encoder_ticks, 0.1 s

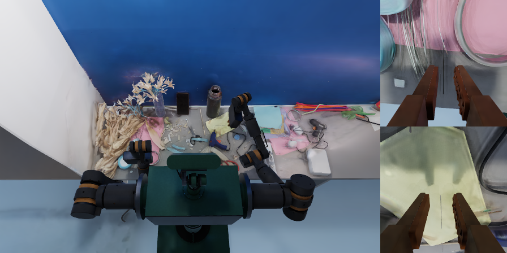R joints 146 -103 71 64 21 -115 -57, 527 -233 40, 0 20 -98, -100 2 0, 19. L joints -82 -124 137 -138 61 140 3, 263 291 46, 8 5 -100, 4 -100 -4, 12. Camera -186 5 1266, 49 1 -87, 0 -100 -1
3714,874,2853,2780,2291,738,1399,19,1115,636,3607,473,2740,3643,2079,12

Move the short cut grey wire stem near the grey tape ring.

3711,873,2858,2813,2295,711,1409,46,1115,636,3607,473,2740,3643,2079,12
